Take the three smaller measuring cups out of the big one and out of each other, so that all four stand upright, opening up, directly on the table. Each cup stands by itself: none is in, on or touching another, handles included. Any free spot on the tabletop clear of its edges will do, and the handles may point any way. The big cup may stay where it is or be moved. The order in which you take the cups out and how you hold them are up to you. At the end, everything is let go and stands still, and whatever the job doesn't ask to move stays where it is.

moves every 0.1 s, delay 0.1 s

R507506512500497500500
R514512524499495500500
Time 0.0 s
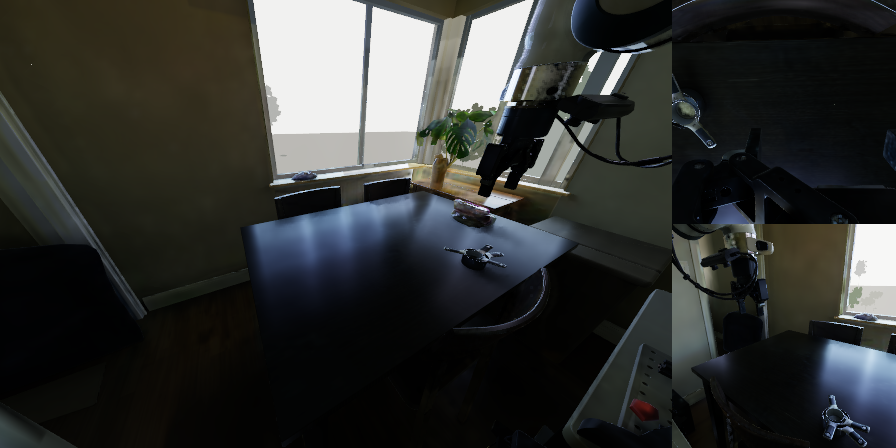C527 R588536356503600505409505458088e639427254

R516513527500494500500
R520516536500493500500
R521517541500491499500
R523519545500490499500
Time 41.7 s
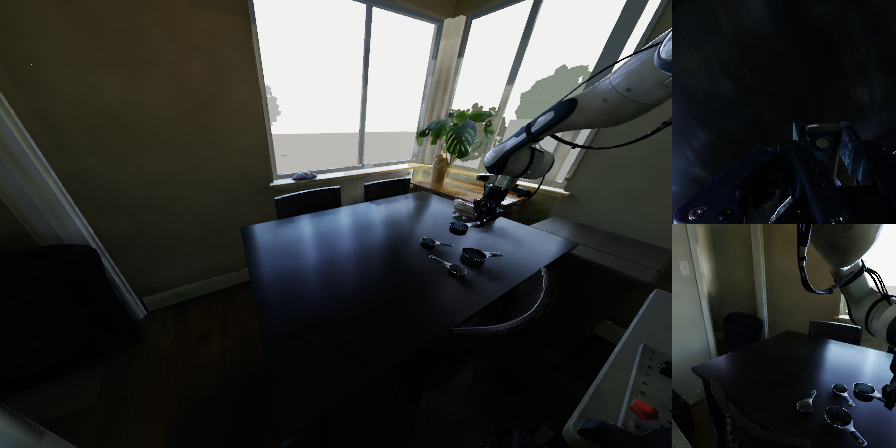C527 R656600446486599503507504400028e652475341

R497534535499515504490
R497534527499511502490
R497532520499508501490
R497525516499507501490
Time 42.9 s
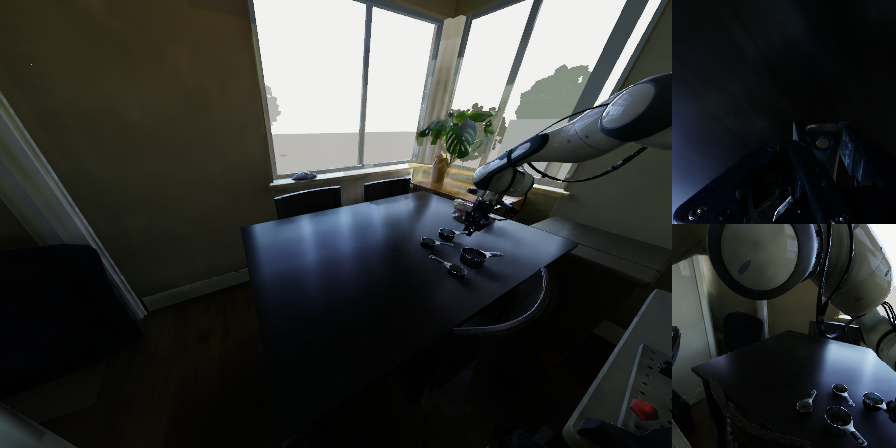C527 R655617455482598505495504400028e653497348

R498507504499503499490
R498505504499503499490
R498504504499503499490
R498503504499503499490
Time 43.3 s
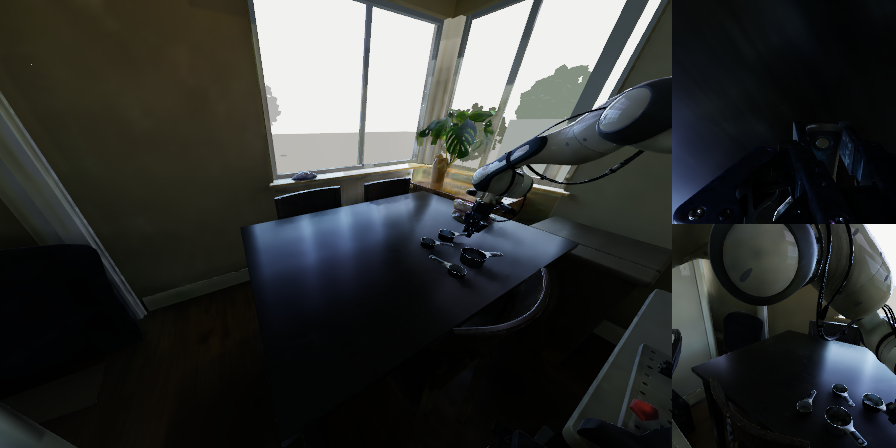C527 R655618455482598505494504400028e653498348

R498503504499503499490
R498503504499503499490
R497503503499503499490
R498502503499502499528
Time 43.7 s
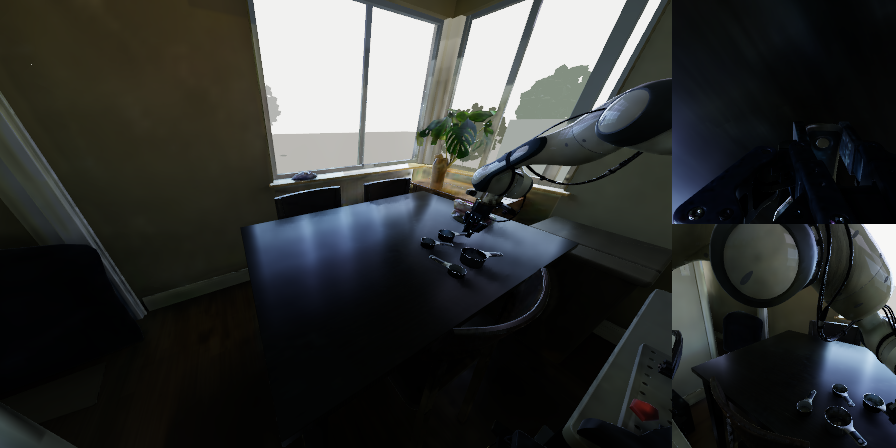C527 R655619456482598505493504400028e652499348

R499502502499501499528
R501501501499501499528
R503501500500500499521
R504501499500500498512
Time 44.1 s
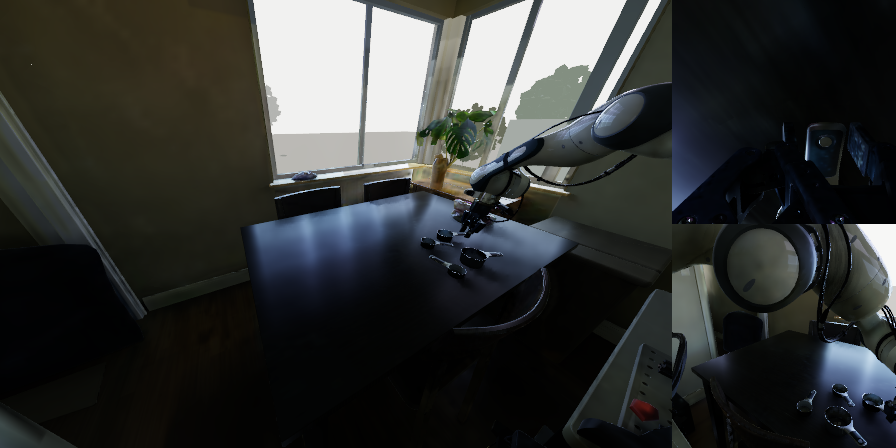C527 R654619457482598504492503400052e652500348

R504501498
R503501498
hold
hold
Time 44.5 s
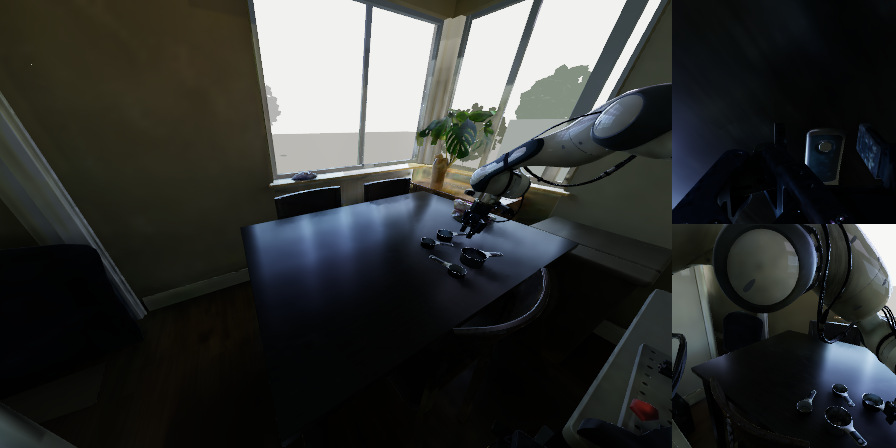C527 R655619456483598504492503400056e652500348

hold
hold
hold
hold
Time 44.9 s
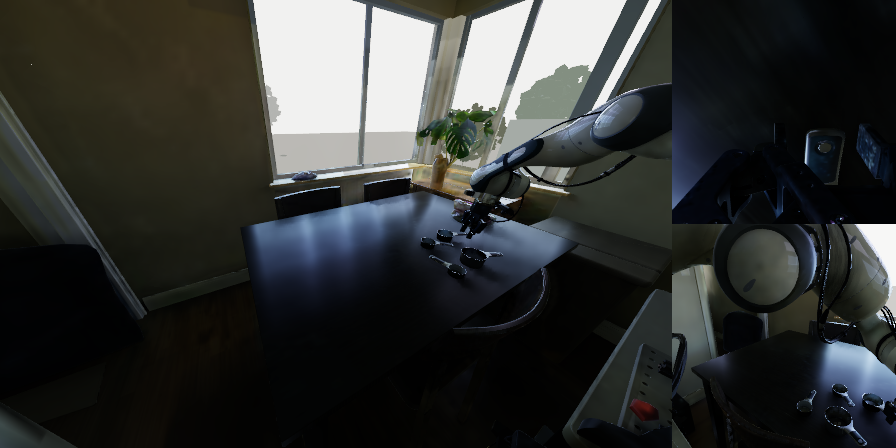C527 R655619456483599504492503400056e652500348

hold
hold
hold
hold
R500498500
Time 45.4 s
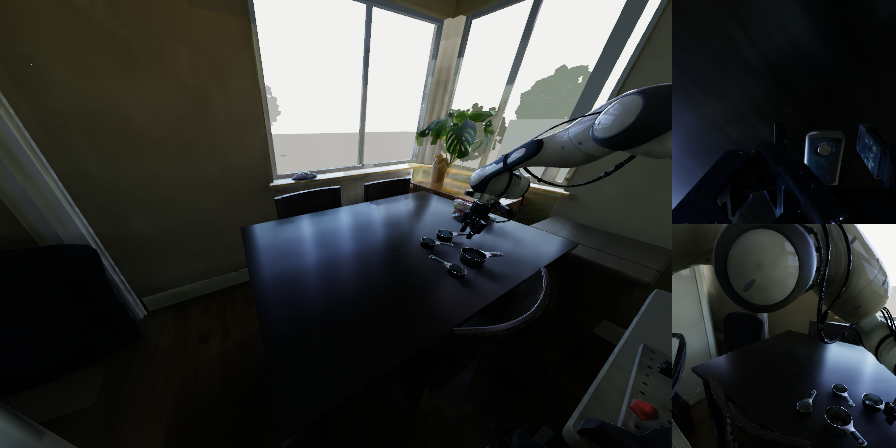C527 R655620456483599504492503400056e652500348

R500498500
R500497499
R500497500
R499498499
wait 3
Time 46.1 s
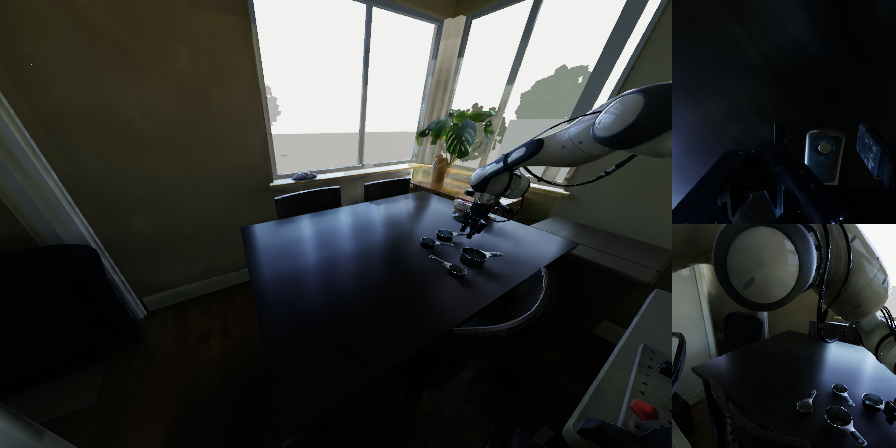C527 R655619456483599504492503400056e652500348

hold
hold
hold
R502486500
R505471500499500499500
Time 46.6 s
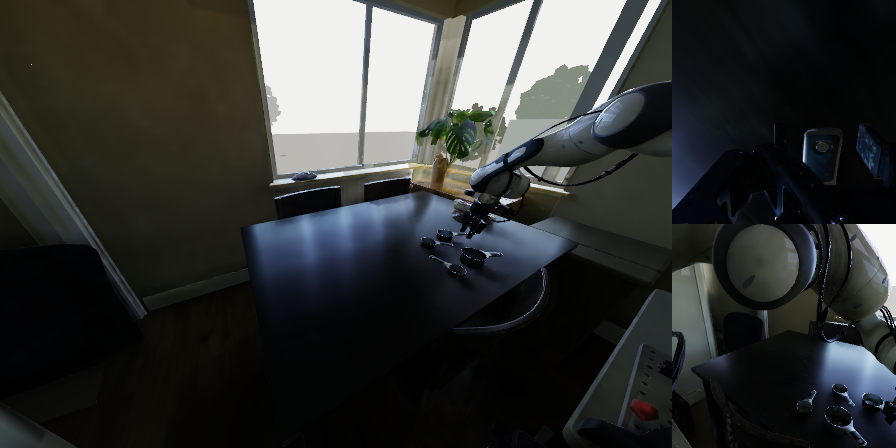C527 R655619456483599504492503400056e651498348

R506454499498500495500
R506441496497500492500
R502438493495499490500
R498439491494499490500
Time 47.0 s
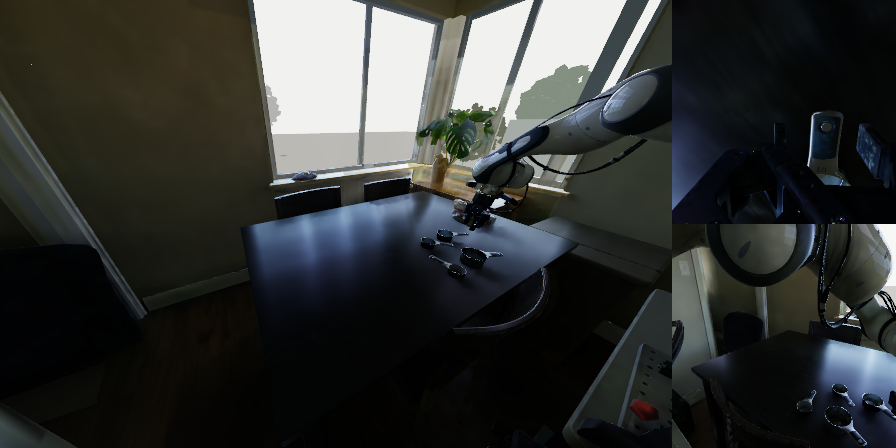C527 R657604458490599505492504400056e650490347

R495447491494500490500
R494454492495500491500
R496472492496500494500
R498487492497500497500
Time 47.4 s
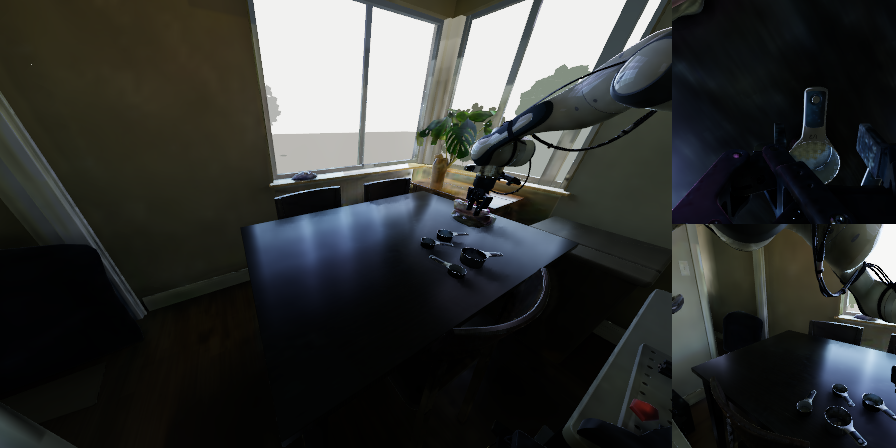C527 R655588458499600502492502400056e646480345

R501498492497500499500
R502503493497500500500
R502503495
R500501497
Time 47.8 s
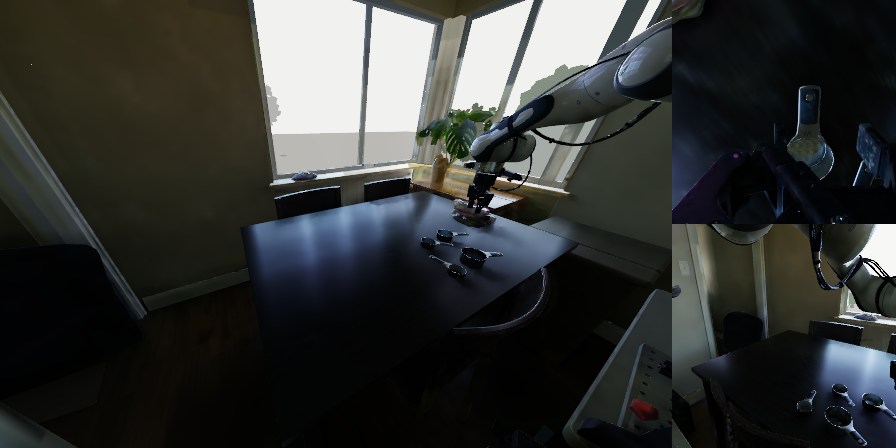C527 R655588456500600501492501400056e645478344

hold
hold
hold
R499499502
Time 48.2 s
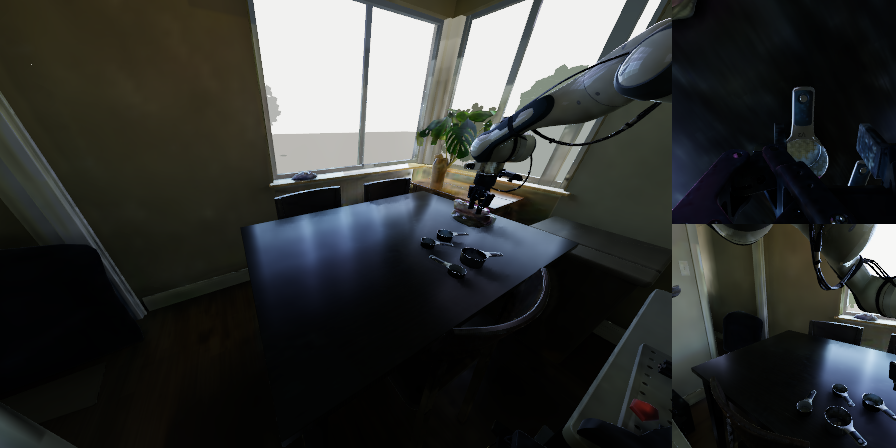C527 R655588455500600499492499400056e645478344

R499499503
R499500503
R499500502
R499501502
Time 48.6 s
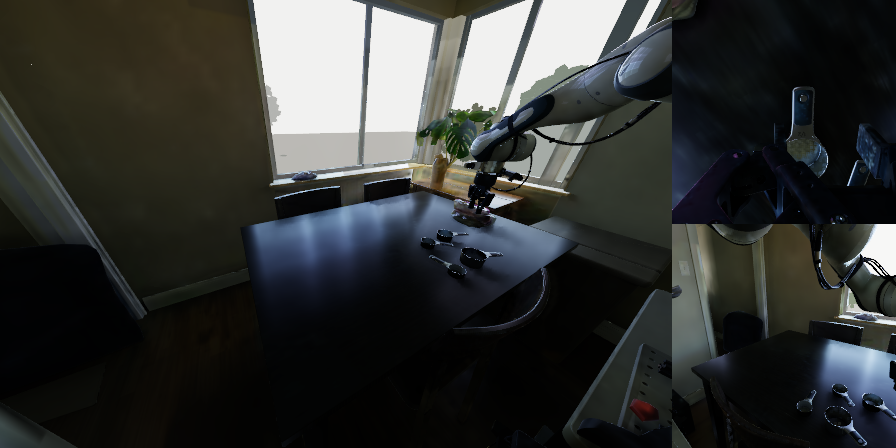C527 R655587456500600499492499400056e645478344

R499502502
R499502501
R499502501
R499503501
R499502501
R499502501
R500501502
hold
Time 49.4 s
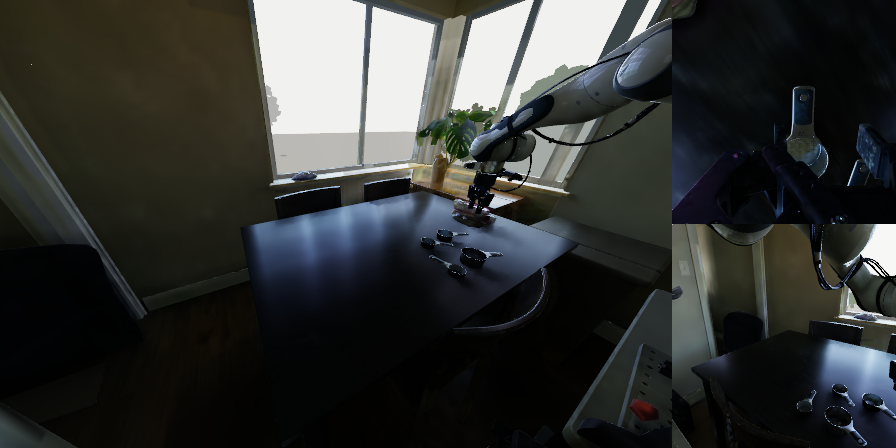C527 R655588456500600499492499400056e645479345

hold
hold
hold
hold
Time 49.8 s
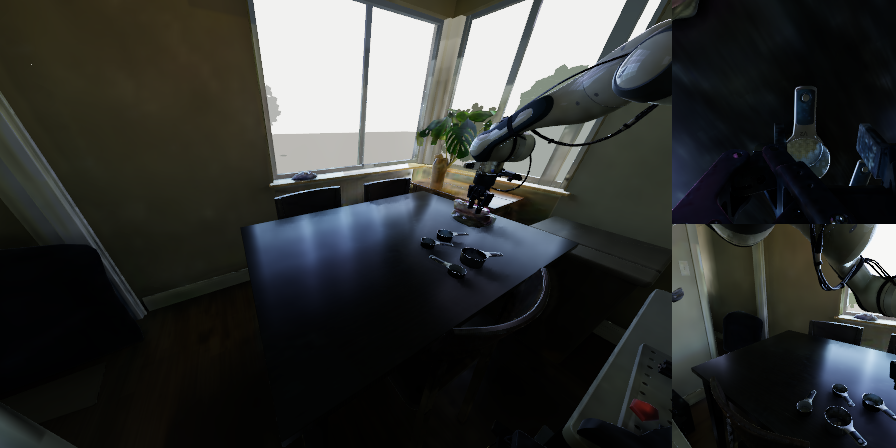C527 R655588456500600500492500400056e645479345

hold
hold
hold
hold
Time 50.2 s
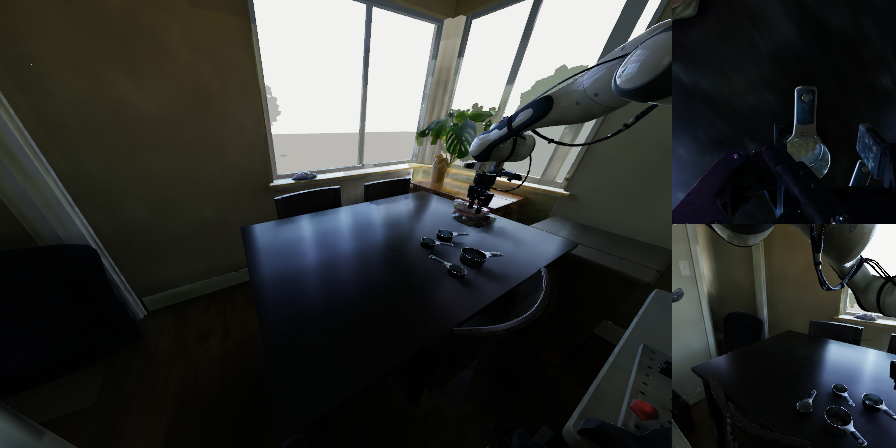C527 R655588456500600500492500400056e645479345

hold
hold
hold
hold
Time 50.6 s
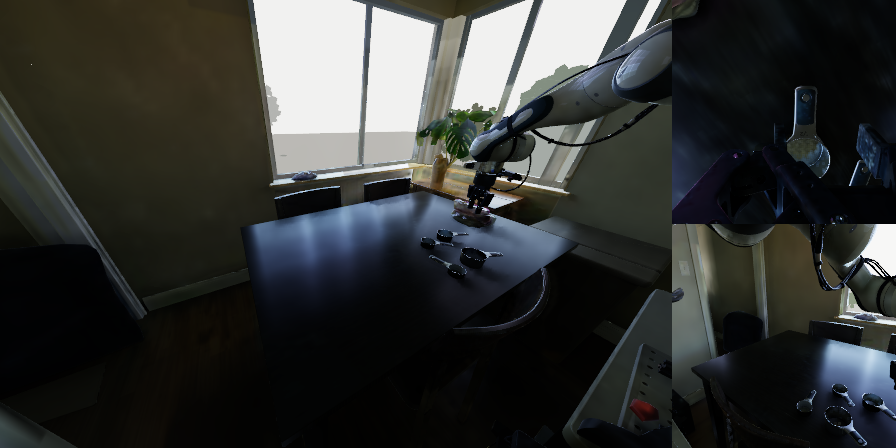C527 R655588456500600500492500400056e645479345

hold
hold
hold
hold
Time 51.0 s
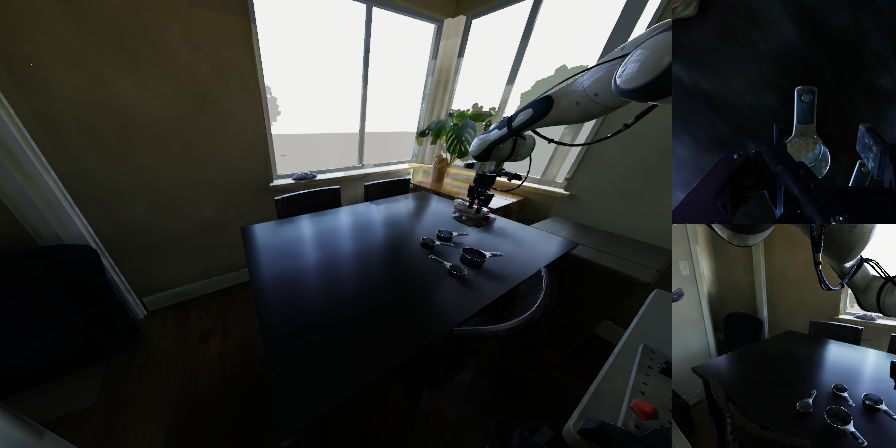C527 R655588456500600500492500400056e645479345

done
